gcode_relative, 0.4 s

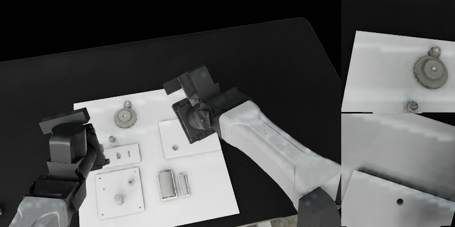R 421 -128 62, 40 12 -91, 28 -96 0, 27. L 430 117 69, 73 -14 -67, -3 -98 18, 7. Camera 145 -1 763, 44 -10 -89, -22 -98 0

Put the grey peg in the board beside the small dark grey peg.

T1 G91 G1 X0.0 Y0.0 Z0.0 A0.0 B0.0 C0.0 S27.0
T2 G91 G1 X-0.8 Y0.0 Z-1.1 A0.0 B0.4 C-0.2 S0.0
